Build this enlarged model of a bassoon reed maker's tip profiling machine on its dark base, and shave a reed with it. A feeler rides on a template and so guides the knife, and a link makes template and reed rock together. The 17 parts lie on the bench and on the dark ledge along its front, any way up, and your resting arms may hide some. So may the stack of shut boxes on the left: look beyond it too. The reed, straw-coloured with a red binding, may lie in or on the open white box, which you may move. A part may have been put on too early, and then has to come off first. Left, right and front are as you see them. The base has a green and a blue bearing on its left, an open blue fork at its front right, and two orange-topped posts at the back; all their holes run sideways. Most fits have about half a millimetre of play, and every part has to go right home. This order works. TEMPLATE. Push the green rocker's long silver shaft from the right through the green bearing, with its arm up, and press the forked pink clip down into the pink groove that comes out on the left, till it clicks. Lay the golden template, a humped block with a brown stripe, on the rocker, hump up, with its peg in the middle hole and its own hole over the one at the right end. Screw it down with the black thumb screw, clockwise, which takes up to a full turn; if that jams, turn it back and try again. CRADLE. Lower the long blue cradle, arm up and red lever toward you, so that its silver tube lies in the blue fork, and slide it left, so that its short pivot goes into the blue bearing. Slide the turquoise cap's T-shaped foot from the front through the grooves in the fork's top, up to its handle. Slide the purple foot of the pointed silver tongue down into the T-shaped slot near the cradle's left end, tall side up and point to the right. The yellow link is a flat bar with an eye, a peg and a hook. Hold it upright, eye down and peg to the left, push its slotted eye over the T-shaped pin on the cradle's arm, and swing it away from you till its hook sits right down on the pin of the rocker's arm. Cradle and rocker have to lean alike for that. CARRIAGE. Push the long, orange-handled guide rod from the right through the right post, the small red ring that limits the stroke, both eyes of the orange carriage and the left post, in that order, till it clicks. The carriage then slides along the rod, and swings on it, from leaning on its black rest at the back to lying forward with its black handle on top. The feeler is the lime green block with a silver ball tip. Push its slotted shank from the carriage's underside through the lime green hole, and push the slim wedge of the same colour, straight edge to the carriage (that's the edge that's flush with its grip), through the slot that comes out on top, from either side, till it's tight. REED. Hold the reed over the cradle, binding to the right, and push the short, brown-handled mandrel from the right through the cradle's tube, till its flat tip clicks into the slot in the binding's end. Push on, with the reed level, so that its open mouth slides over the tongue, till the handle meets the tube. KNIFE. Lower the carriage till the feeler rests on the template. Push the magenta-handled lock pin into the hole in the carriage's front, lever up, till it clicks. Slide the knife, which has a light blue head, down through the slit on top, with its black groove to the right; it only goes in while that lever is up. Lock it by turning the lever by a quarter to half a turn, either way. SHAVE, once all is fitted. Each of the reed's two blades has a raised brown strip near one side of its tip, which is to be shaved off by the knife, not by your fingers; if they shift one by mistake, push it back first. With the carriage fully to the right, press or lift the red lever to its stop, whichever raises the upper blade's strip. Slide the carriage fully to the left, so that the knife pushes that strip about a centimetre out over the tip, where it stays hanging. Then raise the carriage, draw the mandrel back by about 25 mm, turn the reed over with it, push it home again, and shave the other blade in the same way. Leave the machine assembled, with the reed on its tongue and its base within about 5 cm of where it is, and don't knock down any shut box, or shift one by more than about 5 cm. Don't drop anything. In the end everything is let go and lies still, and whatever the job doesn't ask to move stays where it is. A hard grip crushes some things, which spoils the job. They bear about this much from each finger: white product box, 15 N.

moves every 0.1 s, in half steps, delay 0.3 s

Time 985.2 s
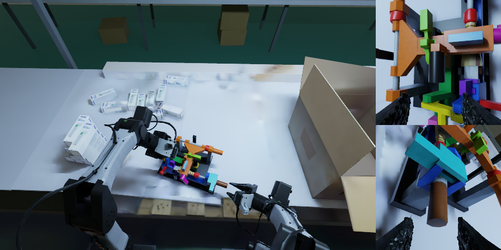C551 R540694324423532556525435572041 L481671352558580514467539414048

L518526503
L526534505
L529534511
L521522511
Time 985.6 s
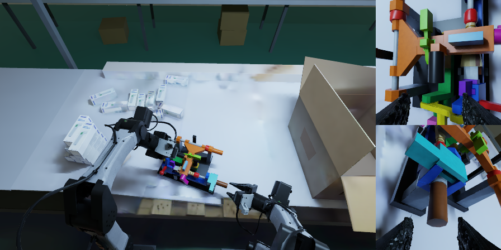C551 R540694324423532556525435572041 L482672351558580514468538413048

L517518513
L515514513
L515516511
L514516509
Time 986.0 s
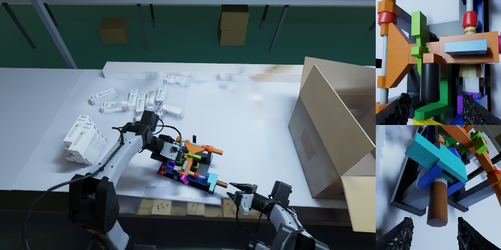C551 R540694324423532556525435572041 L486677351558580512467537413048

L508512508
L508510508
L510510506
L512514505
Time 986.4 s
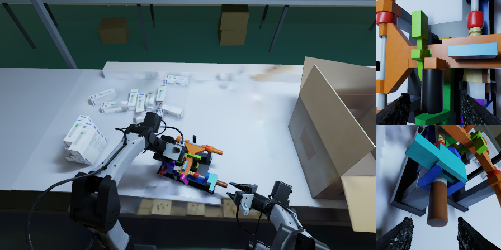C551 R540694324423532556525435572041 L488680352558580513468537413048

L510512506
L506508506
L502502506
hold
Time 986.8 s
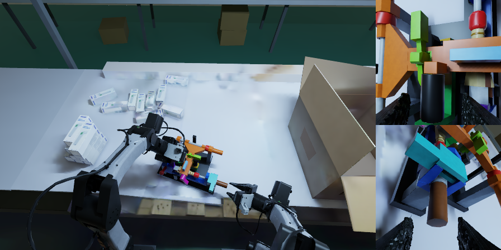C551 R540694324423532556525435572041 L489682352558580513468538413048

hold
L502500502502500502460
L502500502502500502460
L502500500502500500472
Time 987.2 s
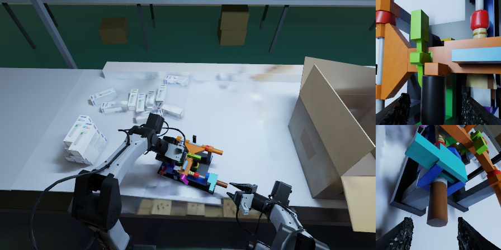C551 R540694324423532556525435572041 L489682353558580514468538413048

L500500500500500500481
L500500500500500500481
L500500500500500500481
hold
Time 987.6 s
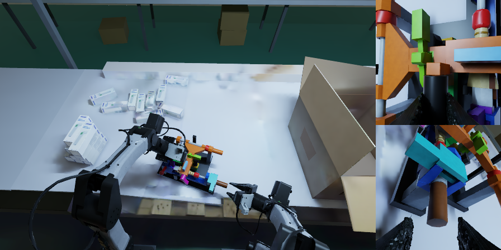C551 R540694324423532556525435572041 L489682353558580514468538413020

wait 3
L496502500
L492502502
L488502503
L486504505
L484504505500500502490
L480504505
L476504507
L474504509
L470504509
L470504509
L468504510
L465504512498496504490
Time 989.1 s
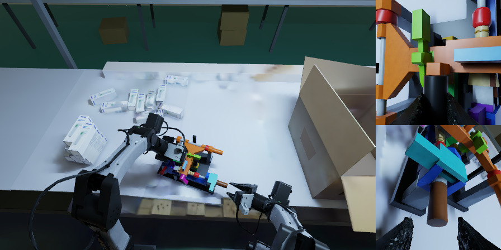C551 R540694324423532556525435572041 L489682354559580514468539414020

L463504514500496506490
L461504518500496506490
L457506518500494508490
L453506520500494508490
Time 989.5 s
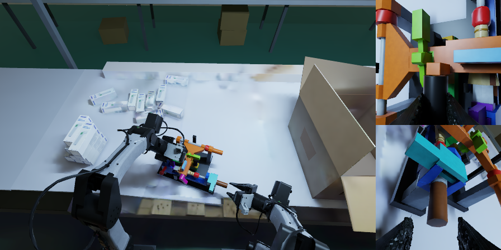C551 R540694324423532556525435572041 L489682354559579514467539414020

L453506520500494510490
L455506520500494510490
L455506520500494510490
L455506520502494510490
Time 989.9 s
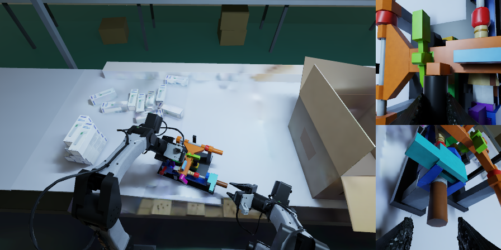C551 R540694324423532556525435572041 L489682354560579513467539414020

L455506520502494510490
L455506520502492510490
L457506518503492512490
L457506520503492512490
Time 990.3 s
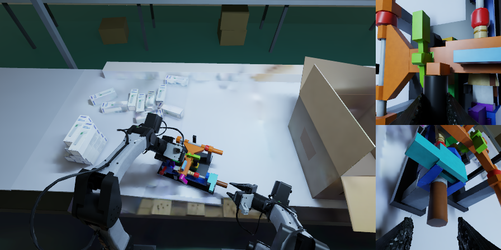C551 R540694324423532556525435572041 L489682354561579513467539414020

L457506520503492512490
L457506518503492512490
L457506518503492512490
L457506518503492512490
L457506518503492512490
L459506518503492512490
L467506516503494512490
L479508511503494512490
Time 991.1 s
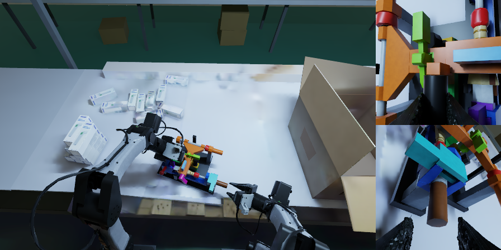C551 R540694324423532556525435572041 L488682354561578512467539414020

L486508509502496510490
L488508509502496510490
L488508509502496508490
L488508507502496508490
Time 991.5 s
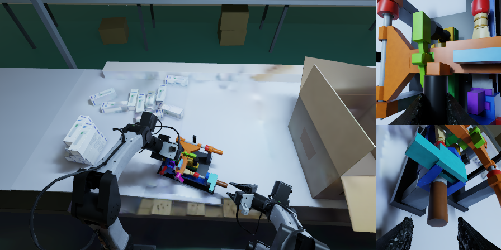C551 R540694324423532556525435572041 L485682355560579514468539414020

L490508504500496506490
L492508502500496506490
L494506502
L494506502
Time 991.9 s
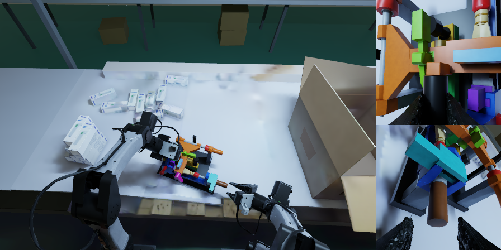C551 R540694324423532556525435572041 L484682355559580514468539414020

L494506500
L494506500
L494506500
L494506500
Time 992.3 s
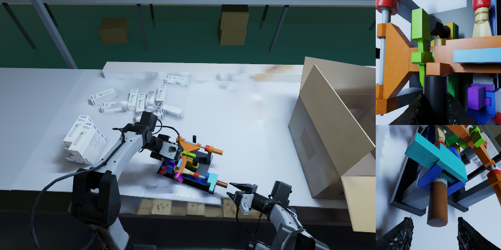C551 R540694324423532556525435572041 L484682356558580515468539414020

L494506500
L494506500
L494506500
L494506500
L496504500498498502490
L496504500
L498504500500498502514
L498502502500498502508
L496504502500498502506
L517494489498504490500
L523492485495506486500
L523492485495506486500
L529490481493508482500
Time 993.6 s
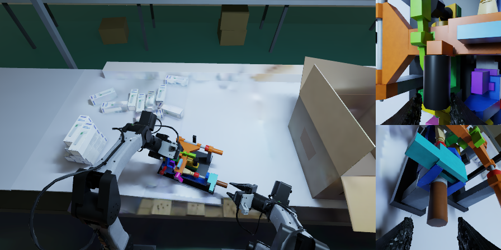C551 R540694324423532556525435572041 L480684358552584519468539414027

L527486479493508482500
L525480479493508482500
L521476479493508482500
L519472477493508482500
L513466475493508482500
L509460476493508484500
L503448472495508484500
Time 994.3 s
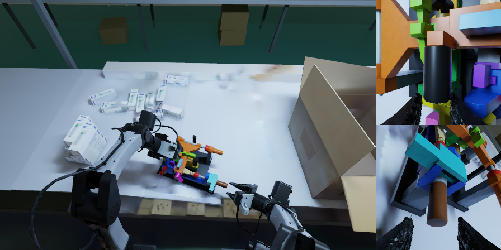C551 R540694324423532556525435572041 L479684359550584520468539414027

L499438472495510486500
L505442474497510484500
L513448475499510484500
L521456479501510484500
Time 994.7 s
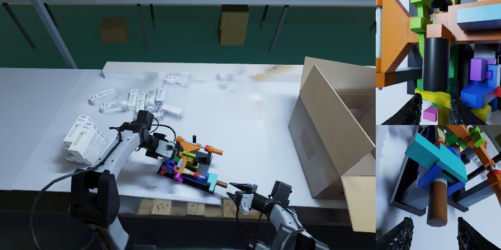C551 R540694324423532556525435572041 L477683358550585519469537412027

L525456481503512484500
L525456481503510484500
L525456483503510484500
L523458485505508484500
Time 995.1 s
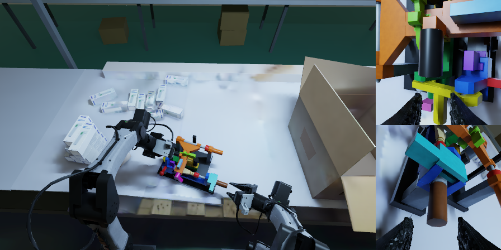C551 R540694324423532556525435572041 L475681357549585517469535412027

L522460491507508486500
L518468497507506488500
L512482503506504492500
L506496504
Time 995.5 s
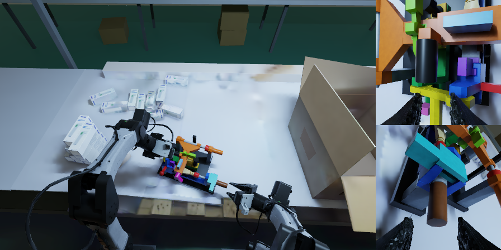C551 R540694324423532556525435572041 L476679355553584515468535412027

L502502504
L500504504
L500504504
L498504504
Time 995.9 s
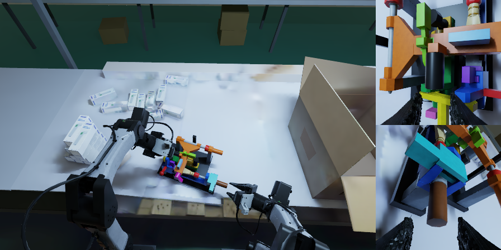C551 R540694324423532556525435572041 L478676355557581515468539414027

L498504504
L498504504
L500504502
L500504502
L498504502
L498504502
R512494507504506496500 L481496489
R525488515506510492500 L467490478
R541480522509516488500 L448482462
R549476526511518483500 L444476451
R543476524511516485500 L457482448494502500500
R541474524511514483500 L467488448490504500500
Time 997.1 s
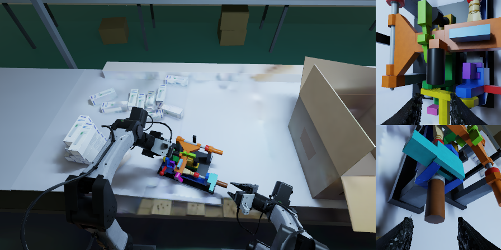C551 R541694324425532558526434571041 L475675355557581517468541414027

R537476520509512486500 L473498449488504501500
R539474522509512486500 L474498453488502499500
R535478518509512486500 L478496455490502498500
R529480515507510488500 L488498461490502498500
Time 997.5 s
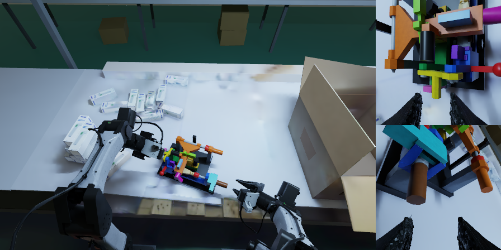C551 R547691327431533565528430566041 L468670351556581520468543415027

R525482513507508488500 L494502466490502498500
R525482513506508490500 L499506472490502496500
R527480513507508488500 L499506474490500496500
R527478513507508488500 L499506476490500496500
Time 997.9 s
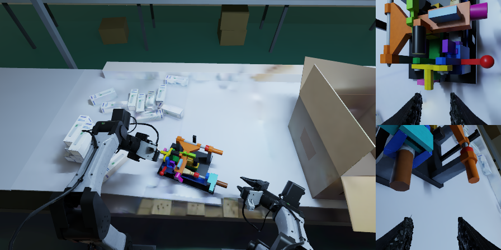C551 R551689329436534569528427562041 L465669349555581520468542415027

R523480511506508490500 L499506476490500498500
R516484509506506492500 L499504480492500498500
R512488507504504492500 L499500486
R510490508504504494500 L500500492
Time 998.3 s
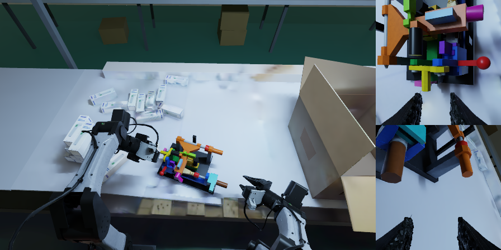C551 R553688329439534571528425560041 L465670348556581518468541415027

R510490508502504494500
R510490508502502494500
R508490508502502496500
R506494506
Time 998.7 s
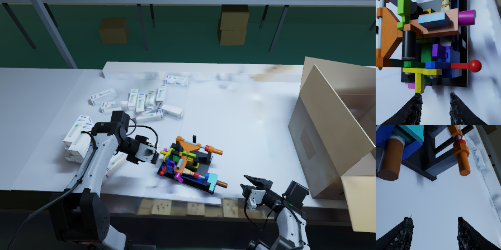C551 R554688330440535572527424559041 L465670345556581516468539414027

hold
hold
hold
hold
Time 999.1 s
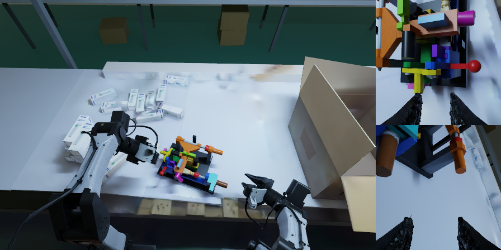C551 R555686331441535573526423558041 L465670345556581516468539414027

hold
hold
hold
hold
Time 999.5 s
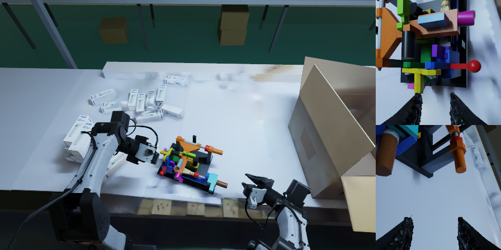C551 R555686331442535573526423558041 L465670345556581516468539414027

hold
hold
hold
hold
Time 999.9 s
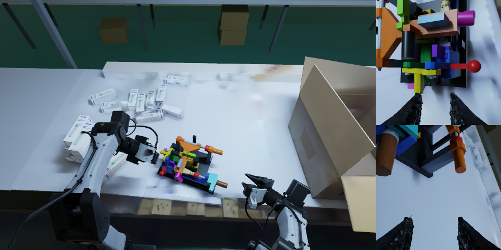C551 R555686331442535573526423558041 L465670345556581516468539414027

hold
hold
hold
hold
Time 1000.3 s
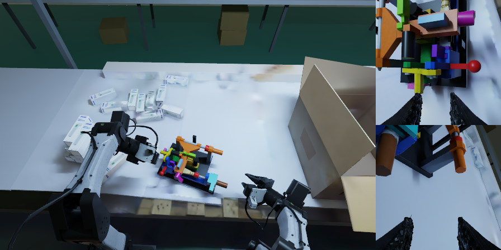C551 R555686331442535573526423558041 L465670345556581516468539414027

done
